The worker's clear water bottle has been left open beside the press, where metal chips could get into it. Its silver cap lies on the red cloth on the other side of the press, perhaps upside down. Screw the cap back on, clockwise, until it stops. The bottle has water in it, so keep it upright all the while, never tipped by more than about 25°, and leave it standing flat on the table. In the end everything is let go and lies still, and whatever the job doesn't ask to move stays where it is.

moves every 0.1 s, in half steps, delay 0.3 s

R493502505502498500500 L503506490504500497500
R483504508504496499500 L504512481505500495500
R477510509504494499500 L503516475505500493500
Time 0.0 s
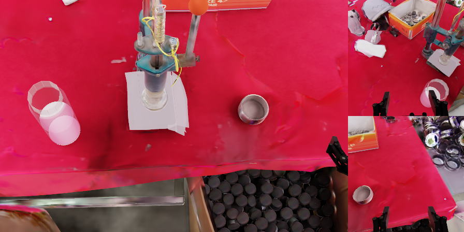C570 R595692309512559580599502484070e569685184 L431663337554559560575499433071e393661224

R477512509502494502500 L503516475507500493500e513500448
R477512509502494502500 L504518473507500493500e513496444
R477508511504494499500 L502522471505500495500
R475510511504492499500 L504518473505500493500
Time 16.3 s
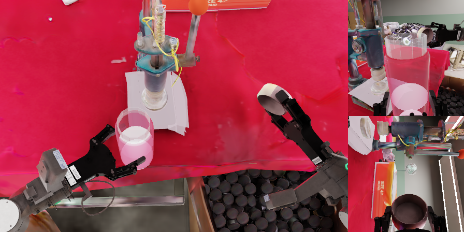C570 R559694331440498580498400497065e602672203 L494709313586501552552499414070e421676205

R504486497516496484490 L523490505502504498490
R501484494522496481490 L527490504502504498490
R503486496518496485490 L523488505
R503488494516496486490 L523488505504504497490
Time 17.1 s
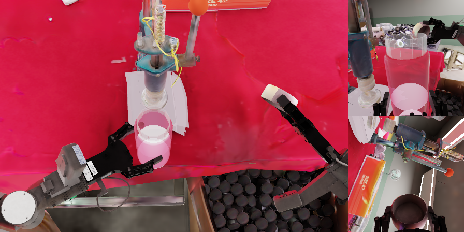C570 R559688328434491575476409468065e605669204 L503708313589500546546500411070e423679209

R501488496516498486490 L523488505
R501486496518498485490 L523488503504504497490e515508508
R497482490524496483490 L527490504502504498490
R501488494518498487490 L523488505
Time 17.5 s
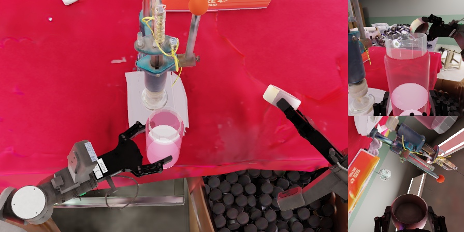C570 R560685328432488572467417455065e606668205 L508708314590500543543499410070e424680211

R499488494518498487490 L523486505504504497490
R497486492524498483490 L527488504504506497490
R499488494518498487490 L523488505
R499488492518500487490 L525488505502504498490
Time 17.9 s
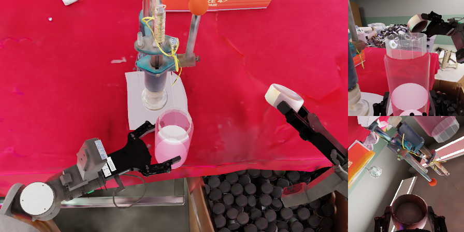C570 R559682326429484569460428443065e607667206 L512709314591500541541499409070e427682213

R495486491526500484490 L529490504
R495488493521498489490 L523488505504504497490
R493492493519498489490 L523488505502504498490
R491486491524500485490 L527488506502504498490
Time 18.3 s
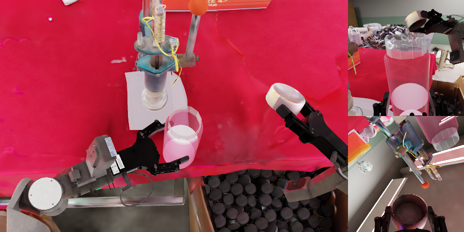C570 R558679324427480565454444431065e608667206 L517709314593500538538499407070e428683215

R491490493518500487490 L523488505
R489490491521500489490 L523488505504504497490
R488490489526500486490 L527490504504506497490e501504522
R489494491519500489490 L523488503
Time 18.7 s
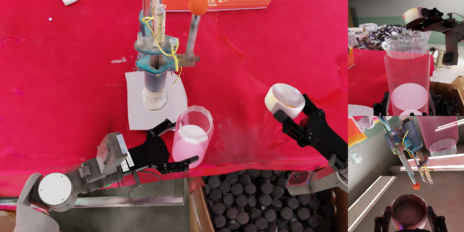C570 R557677323425478562450458424065e607667207 L522708314594500535535499406070e430684218

R487494492519500489490 L523490505502504500490
R483492490526500486490 L525490507502504500490
R485496492519500491490 L521488505
R483498492513500494490 L521488505504504497490
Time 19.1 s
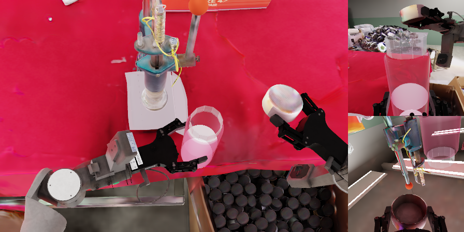C570 R555675321423475559446476419065e607667207 L526709314595501532532499405070e431685221

R475500491515500494490 L523490505
R470498490515500494490 L523488505504504497490
R479500493510500497490 L517488504
R481500494506500497490 L515490504
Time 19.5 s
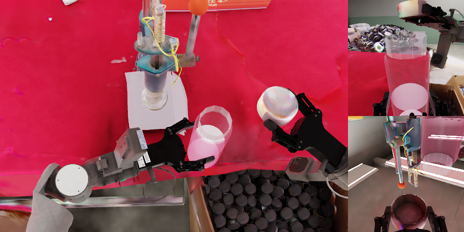C570 R552674319422472555445491417065e606668207 L530709314596501529529500404070e432685223

R477502495 L514490502501502496490e496500515
R475502493504500499490 L515488504e494500519
R477502495 L513490504504502499490
R481502496502500498490 L513490504502502500490
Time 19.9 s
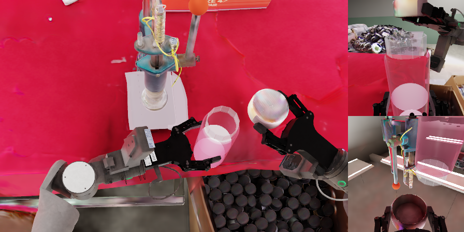C570 R548674318421471554444497417065e605669207 L533709314596500528528499404070e433686225

R485500496 L509490505
R487500496 L511488505504502497490
R487504496 L513490504
R488504498 L515488504
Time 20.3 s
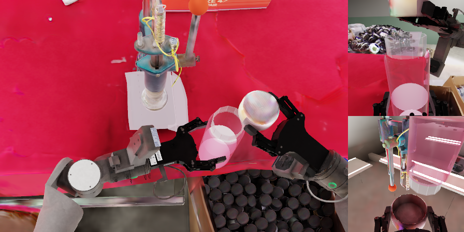C570 R544674318421470553444499417065e604670207 L535709314596501526526499404070e433686227

R488502498 L512488502502502498490
R488500498 L513488504
R490502497 L511488505
R492502499 L510488503
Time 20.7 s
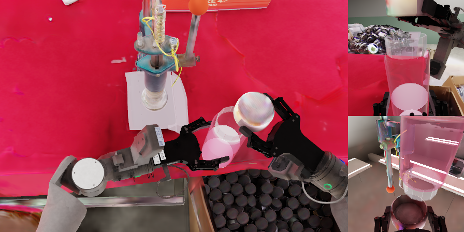C570 R542675317421471554444499417065e604670207 L537710314597501525525499403070e434686229

R494502499 L509490505e496500513
L511490505501502496490e496500515
L508490503
L509488505
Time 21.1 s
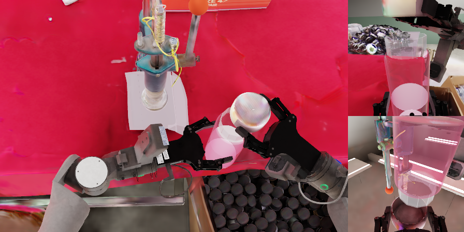C570 R541675317421471553444499417065e604670207 L539710314597501525525499403070e435686230

L511488505
Re505494505 L510488503
Re507494505 L510488503
L511486505
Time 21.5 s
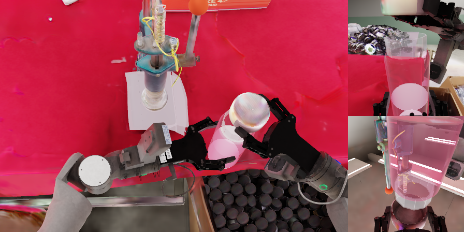C570 R541675317421471553444499417065e604670207 L541710314597500523523499403070e435686231

R504498501 L509486505
L505486505e495500509
L503488504e493498509
L501488504
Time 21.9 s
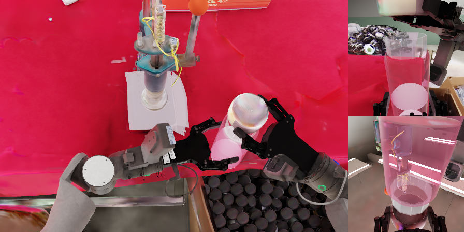C570 R540675317421471553445499417065e604670207 L542710314597500523523499403070e435687232

L499488504
L499486506
L499490504
L500494502
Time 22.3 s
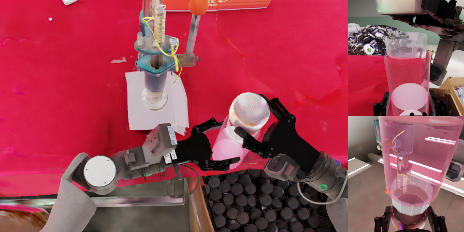C570 R541675317421471553444499417065e604669207 L543710314597500523523499403070e435687232

hold
hold
hold
hold
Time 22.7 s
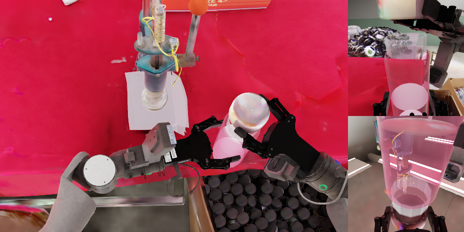C570 R541675317421471553444499417065e604669207 L542709315597499524524499403070e435687233

R498504500500500500504
R498506500
R496512499496500499500
R496516499494498497500
R496518497494498497500
R497520496
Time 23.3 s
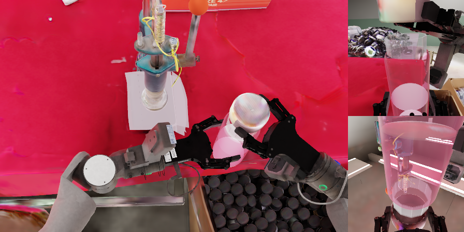C570 R541676317421471554444499417065e604669207 L542709315597499524524499403070e435687233

R498520498
R496520497
R496512497
R498514498
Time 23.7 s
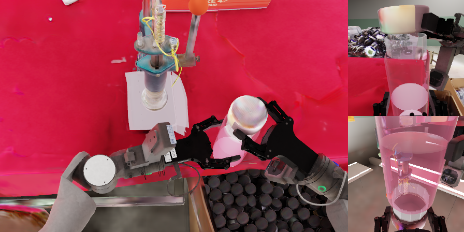C570 R541680317420474555444497417065e604669207 L543709315597499524524499403070e435687233

R496514499
R496514499
R498510498e503496504
R498510498e504496503
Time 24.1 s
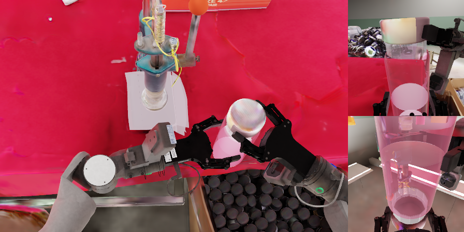C570 R541682317420474554444497417065e604670208 L543709315597499524524499403070e435687233

R498508498
R498502498
hold
hold
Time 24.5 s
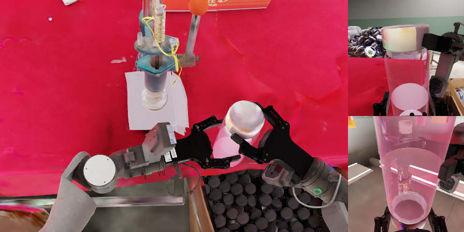C570 R541684317420474555444497417065e604670208 L543709315597499524524499403070e435687233

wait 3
R498500498500500498514
R498500498500500498506
hold
hold
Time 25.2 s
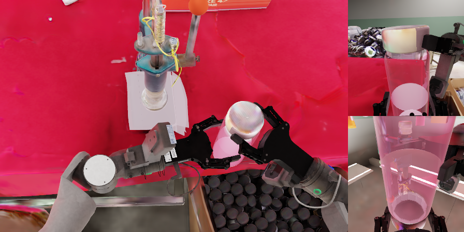C570 R540684316420474554444497417065e604670208 L543709315597499524524500403070e435687233

hold
hold
R500502502497500496500
R500502502495500493500
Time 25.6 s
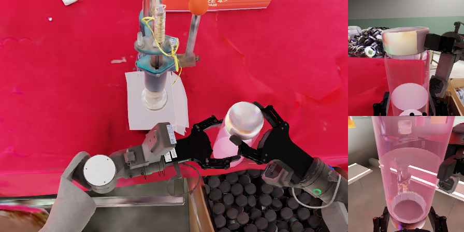C570 R540684316420475554445498417069e604670208 L543709315597499524524500403070e435687233

R500498500490500485500
R500498500487500480500
R500494500484498472500
R498496500482498468500
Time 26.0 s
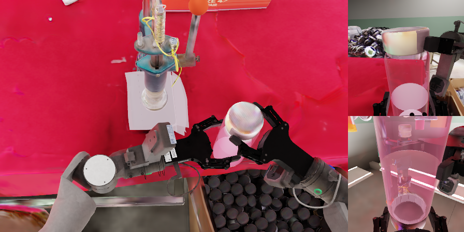C570 R540685317419482556444496417069e607667207 L543709315597499524524500403070e435687233

R500492500484496468500
R498494498482492468500e541446517
R500492502484488470500e535444532
R500492502486484470500
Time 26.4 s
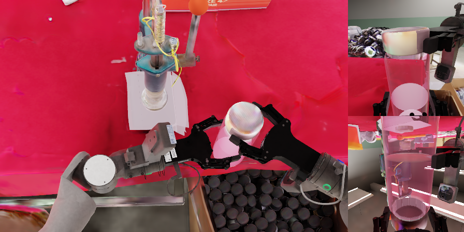C570 R540686316417507555445496417069e614660207 L543709315597499524524500403070e435687233

R500492502486482470500
R498490502486480470500
R497490504488480471500
R497490504490480471500e506442562
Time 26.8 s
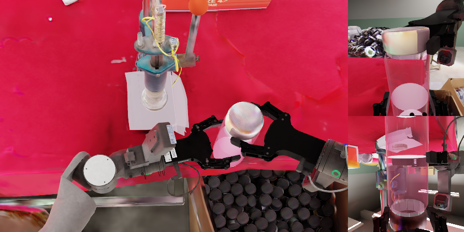C570 R540686316416533544453496412069e618651213 L543709315597499524523500403070e435687233

R497492504490478469500e505432566
R501494504492478467500
R499492504494478469500
R499492504492480469500
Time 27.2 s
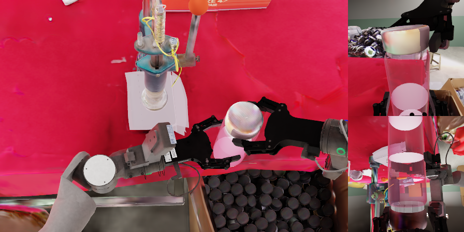C570 R540686315420554527465496406069e619643224 L543709315597499523523500403070e435687233

R497492506494480469500e482428563
R497494506496478468500e478420561
R504496503497478464500
R503494504497480464500
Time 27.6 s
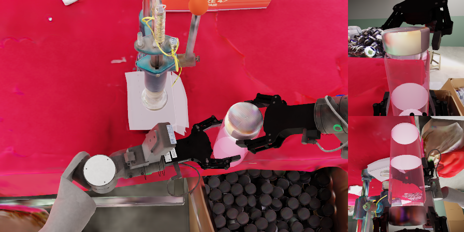C570 R540686315430570513477496403069e616634234 L543709315597499523523500403070e435687233

R499494504497480466500
R499494504500478468500e456426548
R501496506501478466500e453424545
R505494505501480464500
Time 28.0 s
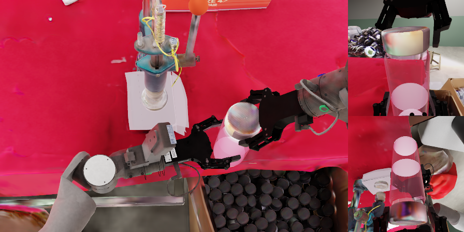C570 R541686315447585501492496400069e611621245 L543709315597499523523500403070e435687233

R501494504502482469500
R501496504503484473500
R502498502504488481500
R500496502502492488500
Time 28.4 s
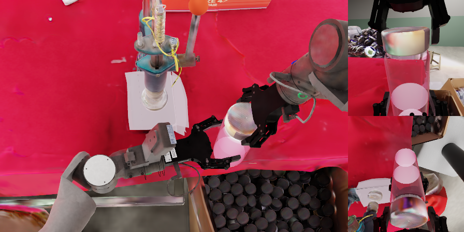C570 R541686316471595494507496400069e601608254 L543709315597499523523500403070e435687233

R502498502501496494500e481468507
Re486474504
R507498505
hold
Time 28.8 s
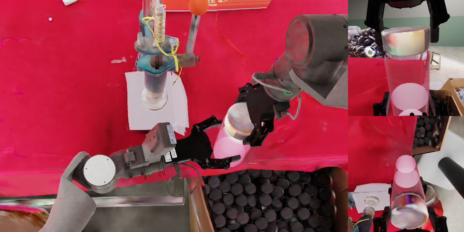C570 R540686315479598493513495401069e596602257 L543709315597499523523500403070e435687233

hold
hold
hold
hold
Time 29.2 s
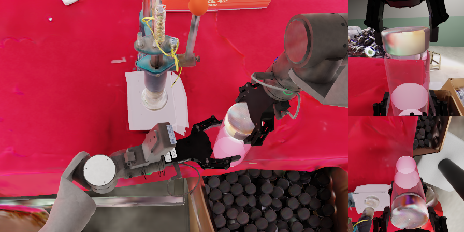C570 R541686316481598493513496401069e595600257 L543709315597499523523500403070e435687233

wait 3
R500500500500500500495
R500500500500500500495
R500500500500500500494
R500500500500500500494
R500500500500500500495
R500500500500500500495
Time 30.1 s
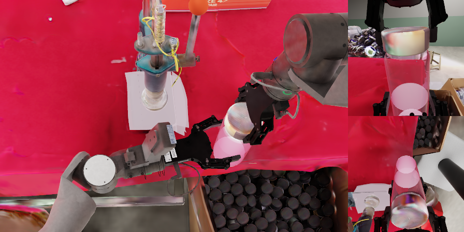C570 R541685316481598494513496401066e595600257 L543709315597499524524500403070e435687233

R500500500500508498507
R500502500500516498500
R500504500502526500500
R500504500502536500500e503472492
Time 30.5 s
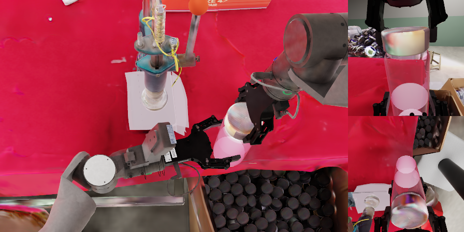C570 R541685316481598494510496401065e595600257 L542709315597499524524499403070e435687233

R500504500502538500500e499466492
R508502501503536496500 L502496500
R506504501501536496500 L502496500
R504504501502538498500 L502496500
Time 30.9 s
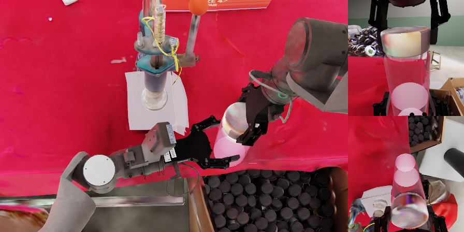C570 R540686316480598499486496401066e596598256 L542709315597499524524499403070e435687233

R502506502502538500500 L500496500
R502506500502538500500 L502496500
R502506500502538500500e512516496 L502496500
R502506500502538500500e512518496 L502496500
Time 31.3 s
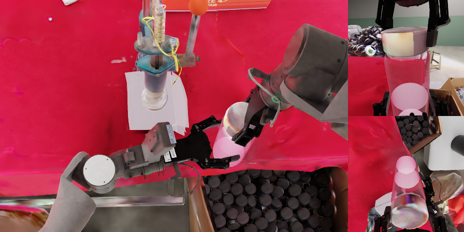C570 R541686316483598506459498409066e598598254 L542709315597499524524499403070e435687233

R502502500502536498500 L502496500
R500502502502536500500
R500500502502538500500
R502500502502538498500e492472499
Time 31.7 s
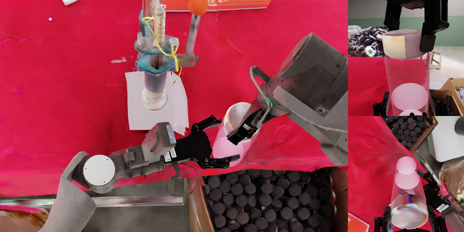C570 R541687316487598511435500424066e600601254 L542709315597499524524500403070e435687233

R502500502502536498500e482452500
R503500504504536497500
R504498503504538497500
R504498503503538496500
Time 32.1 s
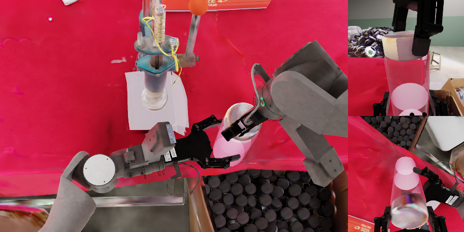C570 R541687316490598515416500446066e599598253 L542709315597499524524499403070e435687233

R503498504503536496500e472462502
R503500504504536497500
R503498504502538498500
R502498502502538498500
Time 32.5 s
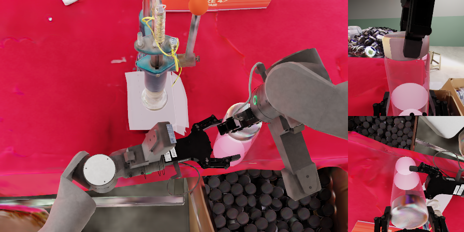C570 R541687316497598518404502472066e595590254 L542709315597499524524500403070e435687233

R503498504504538497500
R503500504504538497500
R503500504502538498500
R503500504502538498500
